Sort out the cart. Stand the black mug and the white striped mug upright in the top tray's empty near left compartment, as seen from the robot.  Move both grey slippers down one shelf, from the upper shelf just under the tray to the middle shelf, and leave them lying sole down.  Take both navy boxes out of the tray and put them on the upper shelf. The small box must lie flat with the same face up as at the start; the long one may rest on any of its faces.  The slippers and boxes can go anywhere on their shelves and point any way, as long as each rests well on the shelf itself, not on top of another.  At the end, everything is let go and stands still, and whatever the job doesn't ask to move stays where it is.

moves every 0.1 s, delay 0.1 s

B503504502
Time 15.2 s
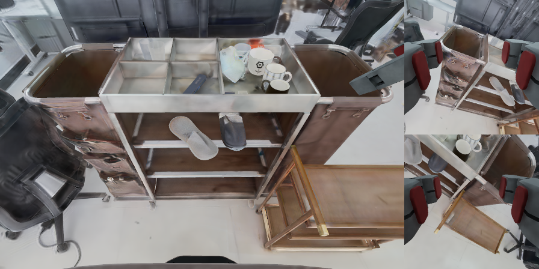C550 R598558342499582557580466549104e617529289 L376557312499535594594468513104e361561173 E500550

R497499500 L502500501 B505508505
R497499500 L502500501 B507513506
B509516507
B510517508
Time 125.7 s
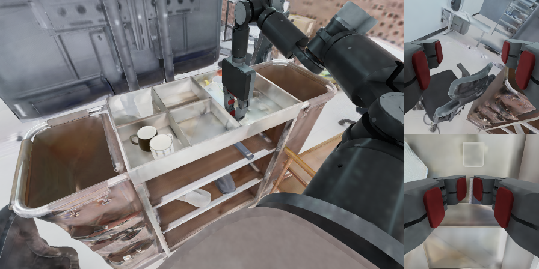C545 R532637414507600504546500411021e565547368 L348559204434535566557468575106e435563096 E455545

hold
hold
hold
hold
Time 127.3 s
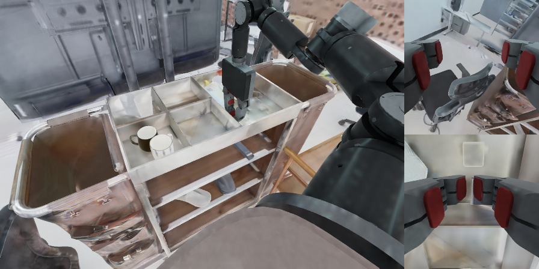C545 R532637414507600504546500411023e565547368 L348559204434535566557468575106e435563096 E455545

hold
hold
hold
hold
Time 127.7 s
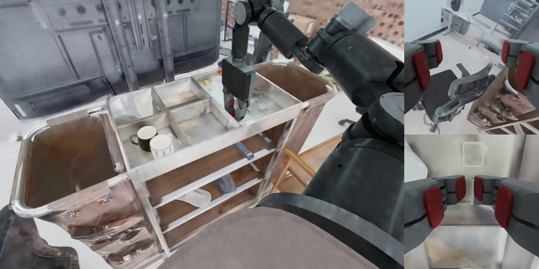C545 R532637414507600504546500411022e565547368 L348559204434535566557468575106e435563096 E455545

hold
hold
hold
hold
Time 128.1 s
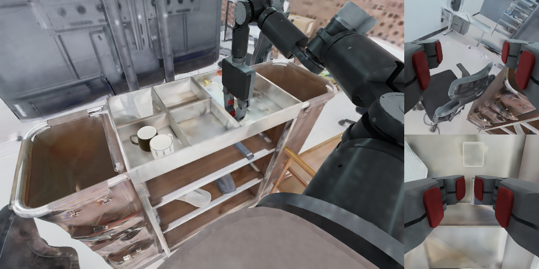C545 R532637414507600504546500411023e565547368 L348559204434535566557468575106e435563096 E455545

hold
hold
hold
hold
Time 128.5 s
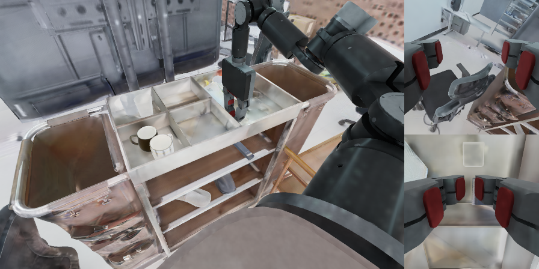C545 R532637414507600504546500411023e565547368 L348559204434535566557468575106e435563096 E455545

hold
hold
hold
hold
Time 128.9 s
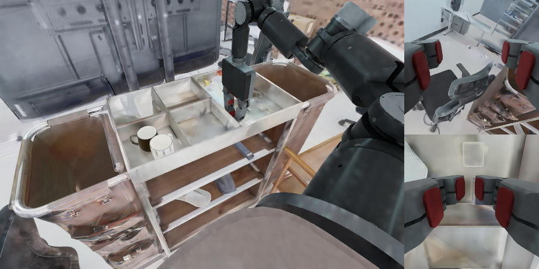C545 R532637414507600504546500411023e565547368 L348559204434535566557468575106e435563096 E455545

hold
hold
hold
hold
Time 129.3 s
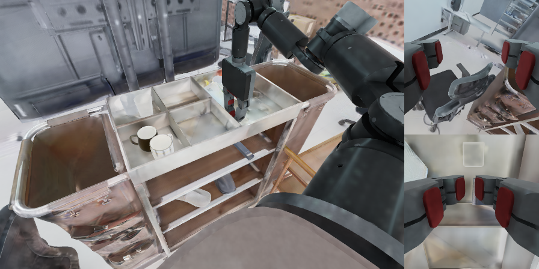C545 R532637414507600504546500411023e565547368 L348559204434535566557468575106e435563096 E455545

hold
hold
hold
hold
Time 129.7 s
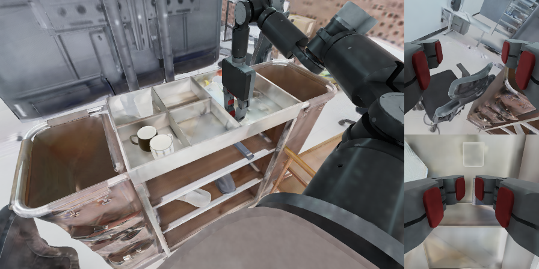C545 R532637414507600504546500411022e565547368 L348559204434535566557468575106e435563096 E455545

hold
hold
hold
hold
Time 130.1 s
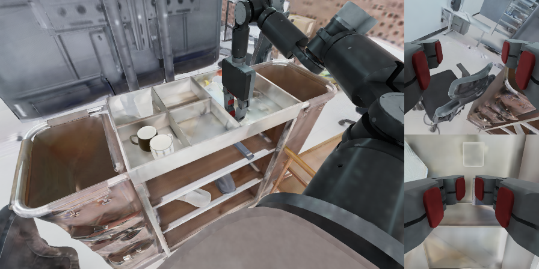C545 R532637414507600504546500411021e565547368 L348559204434535566557468575106e435563096 E455545

hold
hold
hold
hold
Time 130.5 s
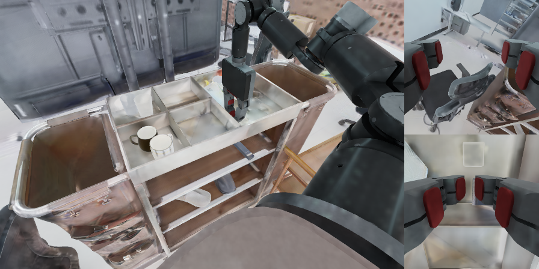C545 R532637414507600504546500411021e565547368 L348559204434535566557468575106e435563096 E455545

hold
hold
hold
hold
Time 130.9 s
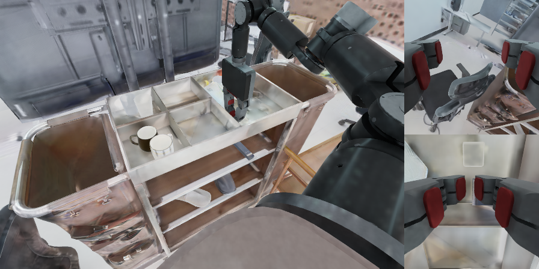C545 R532637414507600504546500411020e565547368 L348559204434535566557468575106e435563096 E455545

hold
hold
hold
hold
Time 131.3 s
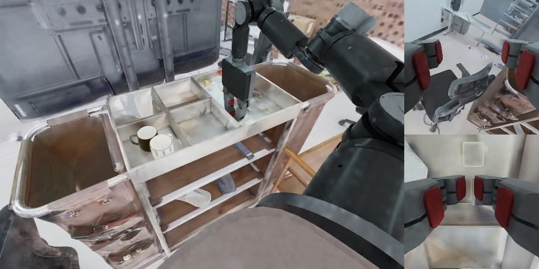C545 R532637414507600504546500411020e565547368 L348559204434535566557468575106e435563096 E455545

hold
hold
hold
R500497497
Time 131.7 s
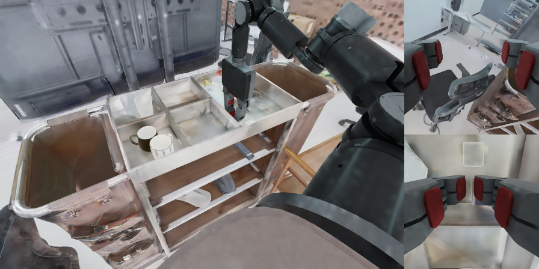C545 R532637414507600504546500411020e565547368 L348559204434535566557468575106e435563096 E455545

R499495495499499500500
R499495493498499500533
R500495491498499501531
R499497491498499501540
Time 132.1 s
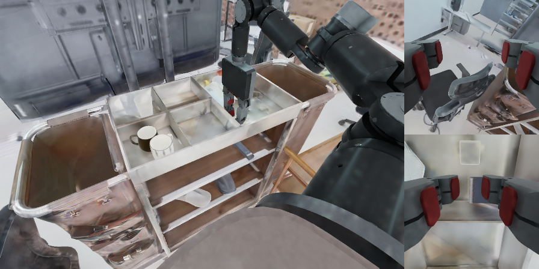C545 R531636411507600502547499412050e565546367 L348559204434535566557468575106e435563096 E455545

R500500492498499500540
R499500495499499500532
R500500497499500500515
hold
